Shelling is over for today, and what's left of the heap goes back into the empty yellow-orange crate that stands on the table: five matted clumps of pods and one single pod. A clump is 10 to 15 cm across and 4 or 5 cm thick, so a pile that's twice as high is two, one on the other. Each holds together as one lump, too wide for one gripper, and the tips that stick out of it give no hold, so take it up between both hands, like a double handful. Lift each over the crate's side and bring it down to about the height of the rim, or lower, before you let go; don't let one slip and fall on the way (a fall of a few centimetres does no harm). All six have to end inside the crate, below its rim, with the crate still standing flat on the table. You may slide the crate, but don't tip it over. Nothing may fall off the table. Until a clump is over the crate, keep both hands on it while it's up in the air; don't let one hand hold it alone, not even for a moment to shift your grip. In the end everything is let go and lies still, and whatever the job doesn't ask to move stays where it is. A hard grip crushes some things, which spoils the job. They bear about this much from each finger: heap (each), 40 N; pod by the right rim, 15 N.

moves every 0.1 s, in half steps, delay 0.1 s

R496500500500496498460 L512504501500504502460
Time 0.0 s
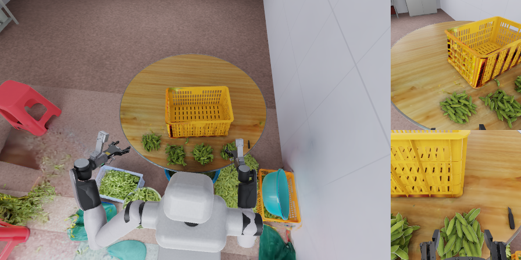C560 R567795391496558582600501504070e571788263 L406760377540556573588499453071e398765262

R494500499500490496460 L522508504500506504460
R494500499500488496460 L529512505500508504461
R496500498500490496479 L527510506502508504479e483476486
R494500499500490496491 L525510506502508504491e480470482
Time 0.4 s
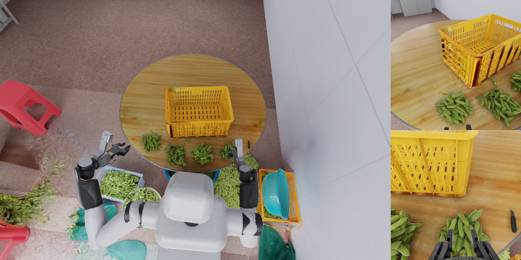C560 R566795391492558581599498511020e575787263 L412761378543555571585502448020e397764262

R492500499500488496500 L522518502499508506500
R494502501500490496500 L522512502498508504500
R496502500500492496500 L522510504500508504500
R492500499500490496500 L524510504501508506500
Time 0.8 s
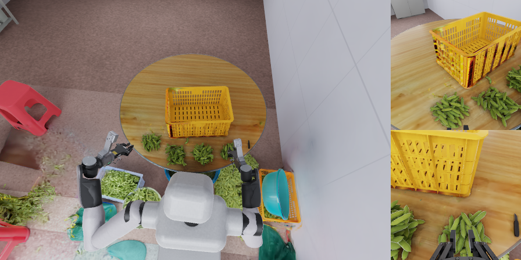C560 R565795391488558580598496518019e581785263 L416764379545557568582504443019e394761260

R492498499499488494500e538486502 L527510506501506506500e488484499
R494500501499490494500e540484502 L527510506502508504500e488484499
R498500500499490494500 L526514504500510504500
R494500499500488496500 L526512504500508504500
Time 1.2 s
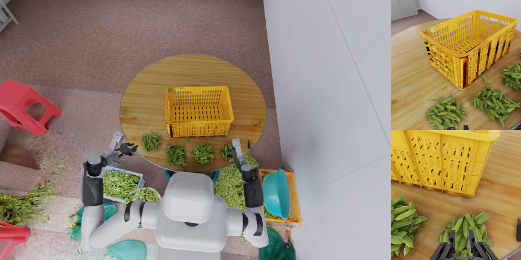C560 R563795390483559579596493526019e587783264 L422766379548558566578507438019e393759261

R496500500500490496500 L520508504500506504500
R496500500500492496500 L523508506500506504500
R494500501502490496500 L525508508503506506500
R492500499500488496500 L527510506503508506500
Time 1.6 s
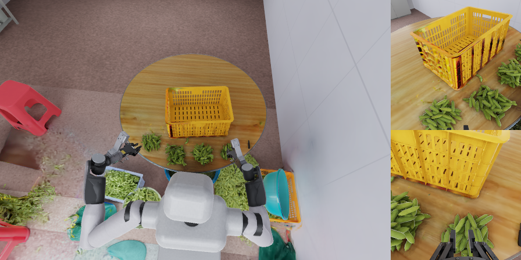C560 R562794390479559578594490532019e591780264 L427768380549559564575509434019e392758262

R494502499500490496500 L527510506500508504500
R494500501499490494500 L525510506500508504500
R494502499499488494500e533480507 L527508506502508504500
R496500500500490496500 L521506506502506504500
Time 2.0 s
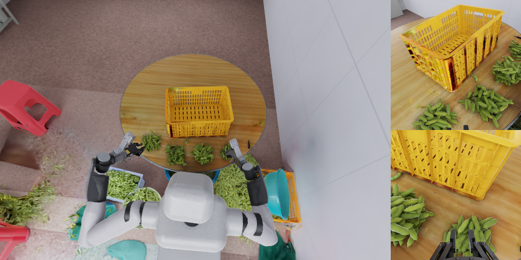C560 R560795390475560576591488540019e596778265 L433770381551560561570511430019e390757264

R498500500500492496500 L523506506502508504500
R494500499500490496500 L525508508503508506500
R494500499500490496500 L525510508501508506500
R494500501500490496500 L527510506500508504500
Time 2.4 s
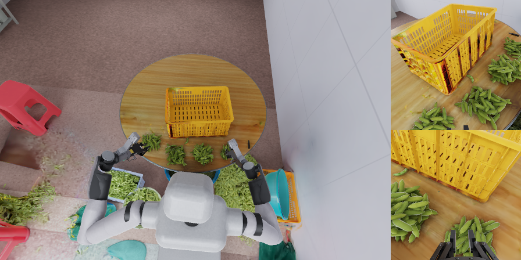C560 R559795390471561574588486546019e600775267 L438772382553562558565514426019e389756266

R494500501500488496500 L525508506502508504500
R496500500499488494500 L525510506502508504500
R498500500499492494500 L521508506500506504500
R496500500502492496500 L521508506500506504500
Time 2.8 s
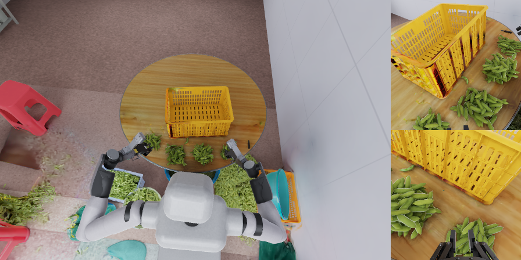C560 R557795389468562571583483552019e604772268 L443774382555563555560516422019e388755269

R494502499502490496500 L523508508502506504500
R496502498500490496500e523478510 L525510508502508504500
R494500501500490496500e523478514 L525512508500508504500
R498500500499490494500 L525510508501508506500
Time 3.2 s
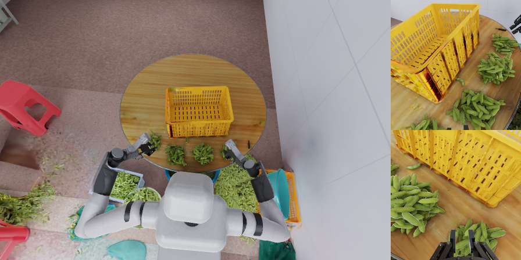C560 R556795389464563569579481558019e607769270 L448776383557564552556517419019e386754273

R494502499499488494500 L525510506503508506500
R496500500500490496500 L521508506502506504500
R496500500500492496500 L521508506502506504500
R496500500500490496500 L523508508502508504500
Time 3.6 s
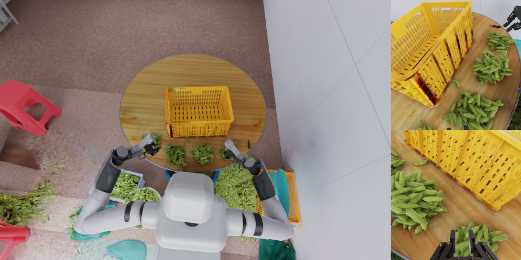C560 R554795389461564566574479564019e610766272 L453778384558565550550520416019e385753277

R496502500499490494500 L525512508502508504500
R498502502501490494500 L523512508502506504500
R494500501502488496500 L525510508500508504500
R496502500500490496500 L525510508500508504500
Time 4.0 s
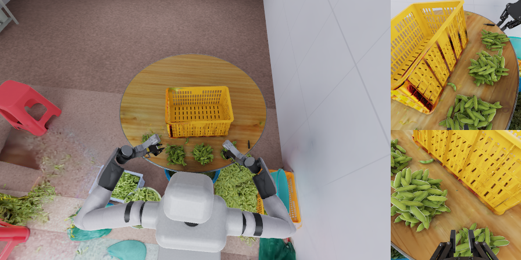C560 R553796388457565563568477570019e612764274 L459781384559566546545521413019e384752281

R498500500500492496500 L519508508502506504500
R496500500500492496500 L519508506502506504500
R496500500499490494500 L521510508502508504500
R496500500499490494500 L525510508502508504500
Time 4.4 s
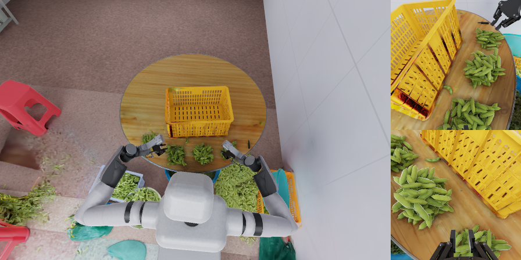C560 R551796388455567559562476574019e613762276 L463783385560567544539523411019e385752286

R496500502502490496500 L525510508503508506500
R494502501502488496500 L527510506500508504500
R496502500499490494500 L528512503500508504500
R498500500500492496500 L524510504500508502500
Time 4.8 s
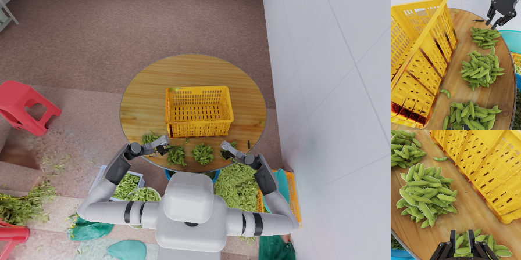C560 R550797388453568556555474579019e614760278 L468786387559569542533526409019e386753291

R498500500500492496500 L524510502500508502500
R498502500500490496500 L524510504500508504500
R494500501500490496500 L528512501500510504500
R496502502499490494500 L526512504500508502500
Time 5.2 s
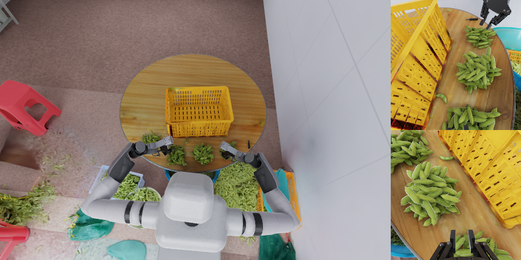C560 R549797388451570552549473583019e615759280 L473788387560570538527527408019e388755295

R496500500502488496500 L528512503500508502500
R496500502502490496500 L528512503500510504500
R498502500500492496500 L524508504500508502500
R496500500500492496500 L524508504500508502500
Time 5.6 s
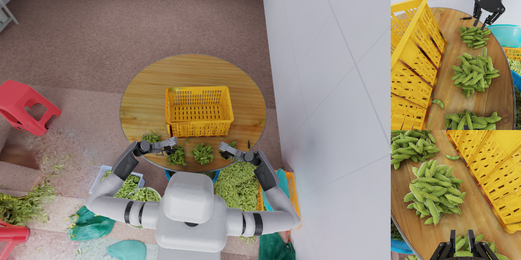C560 R548797387449571548542472586019e615758283 L478790388560571535522528407019e390757300

R496500500500490496500 L526512502500510504500
R494500501500490496500 L528512503500510504500
R496502502500490496500 L528510503500508504500
R494502501502490496500 L528510503500508504500
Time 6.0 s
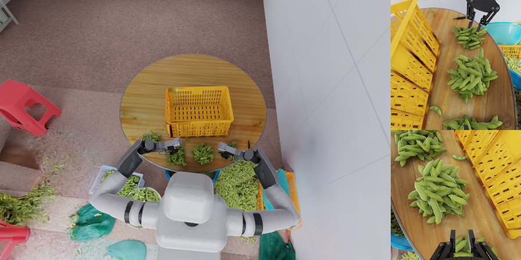C560 R547798387447573544535471589019e615757285 L483793389560573532515529406019e393758304

R494500503502490496500 L526510502500508502500
R492500501500490496500 L522510502500508502500
R496498502 L514506501
R496498500500496498500 L514504501500504502500
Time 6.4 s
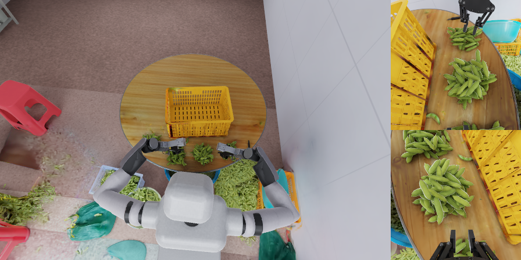C560 R546798387447574541529470591019e615757288 L487795389560574530510530405019e396760308

R496502498500494498500 L514508501500506502500
R496502500500494498500 L516508501498506502500
R496502500500494498500 L514508503500504502500
R496500502 L514506503500504502500
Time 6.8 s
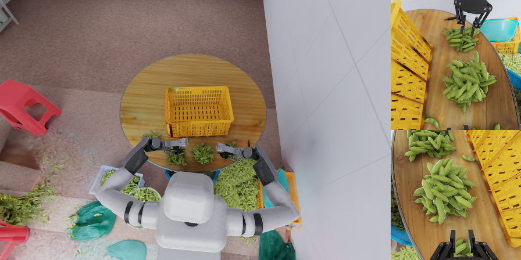C560 R545798387446575539525470592019e615756289 L490796390560575528507530405019e398760310

R496500502500496498500 L512506501
R496500500 L512504501500504502500
R496498500500496500500 L510504499
R496500500500494500500 L510504499500504500500
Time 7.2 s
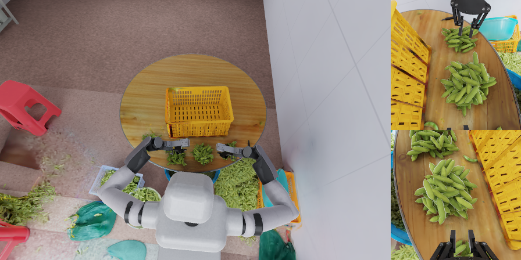C560 R544798387446575537522470593019e615756290 L492797390560575527504531405019e399761312

L508504499
R498500500500498498500 L508506501498504502500
R498500498500496498500 L510504501
R496500500 L510502501500504502500
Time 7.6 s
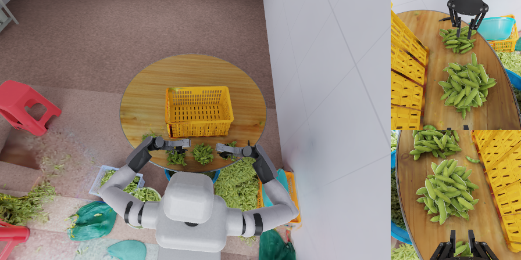C560 R544798387446576536519470593019e615756291 L494798391560576526502531405019e400761313

R498502500500496498500 L508504499
R498502498 L508504499
R498500500502496498500 L510506499500504502500
R496502500500494498500 L510506501e501492512
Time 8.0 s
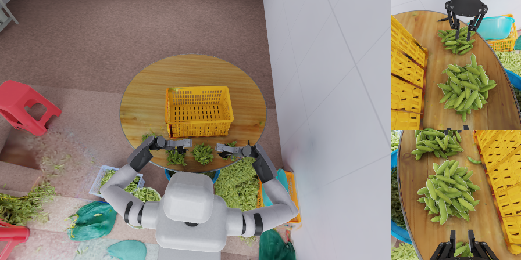C560 R544799387446576535517469593019e614756292 L495799391559576525500531405019e401761314

L508502499e499490510
Re506488503 L500500504
Re506488501 L498500504
R506500499 L498500504
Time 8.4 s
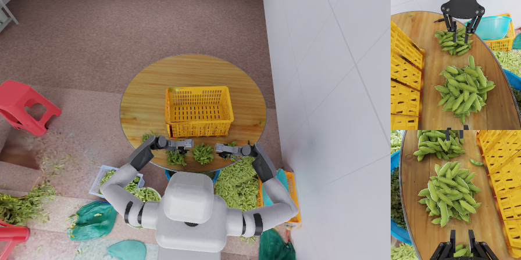C560 R543799387445576534516470594019e615755292 L497799390559577524499530405019e401760316

L498500504
hold
hold
hold
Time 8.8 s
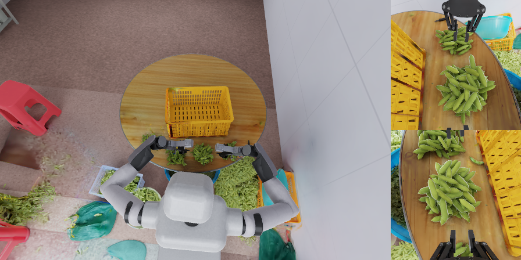C560 R543799386445577534515470594019e615755292 L496799390559577524499531405019e401760316

hold
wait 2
R494510505504498500500 L502510500502498500500
R487520509506498499500 L504520498504496498500
R482526506504496500500 L505528491504494498500
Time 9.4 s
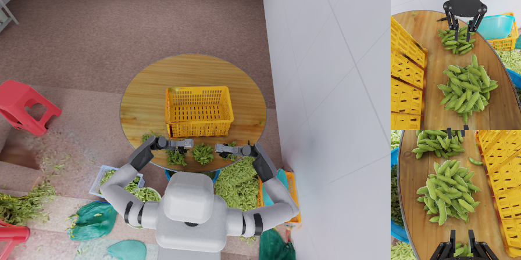C560 R543800388446576536515467593019e614755293 L496801391560576527501533405019e401761314

R482526506504496500500 L505530493504494500500
R485526507504496500500 L505528493504494500500
R486520503 L505520493504496498500
R488522501502498502500 L505522493502496498500
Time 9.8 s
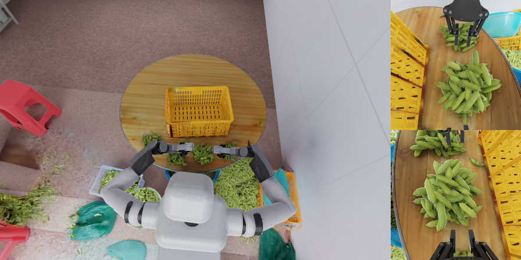C560 R540805389445575536512464593019e613757293 L497806391559574532505536407019e401764311

R490524501504498502500 L506522497504494500500
R492528497502496500500 L508522495504494500500
R492526499504496500500 L509522493502496498500
R492522499 L508520495502496498500
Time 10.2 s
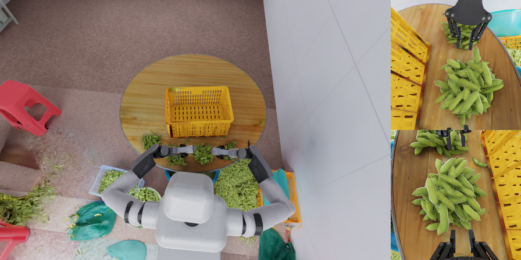C560 R539809390444574538510461591019e612759293 L498810391558573537509539408019e402766308

R494522497502498500500 L504520496
R494518499 L506518495502496500500
R494516499 L504514498
R490510499 L510510495
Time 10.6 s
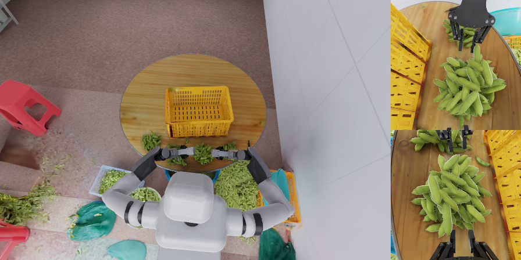C560 R538812390444573538509460591019e611760293 L499813391557572539512540409019e403767307

R486506499 L512504497
R486504499 L514502499
R486502499 L512500501
R488500499 L510500501
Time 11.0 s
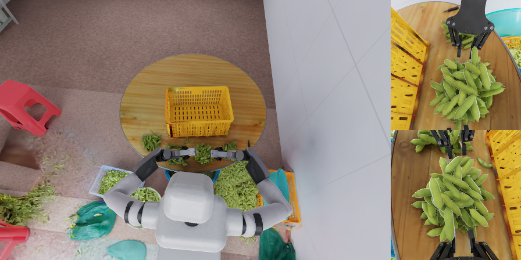C560 R536813390444573538509460591019e610761293 L501813390557572539512540409019e404768307

R488498499 L510500499
R488498499 L510500499
R486500501 L510500499
R486500501 L510500501
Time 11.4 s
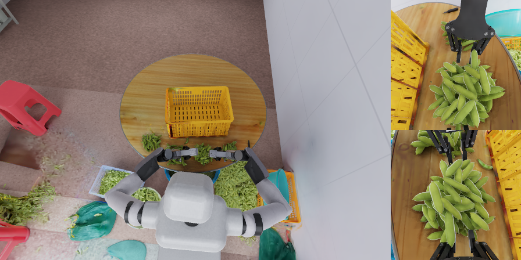C560 R534813390444574538509460591019e610761294 L503813390557572539512540409019e405769308

R486500499 L510500501
R486500499 L510500501
R484500499 L510500501
R484498499 L510500499
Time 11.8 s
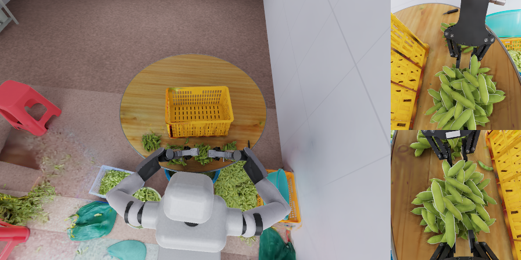C560 R533814390444574538510460591019e609762294 L504814390557572539512540409019e406770308

R484498497 L510500497
R486498497 L510498497
R486496495 L510498497
R486496495 L510498495
R486498495 L510498495
R486498495 L510498495
R486498495 L510498495
R486498495 L510498495
R486496495 L510498495
R486496495 L510498495
R486498495 L510498495
R486498495 L510498495
R486496495 L510498495
R486496495 L510496495
R486486495 L512486495
R486474495 L514474495
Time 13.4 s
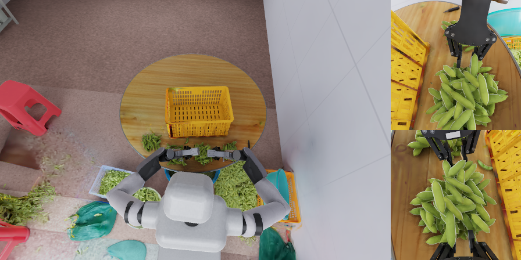C560 R533814390445574539510460591018e609762295 L504814391556573540513540409018e407770309

R486464495502498502500 L516464495
R486462495 L517462492502504496500
R483462494 L517462490502506496500
R481462494 L517462490500506498500
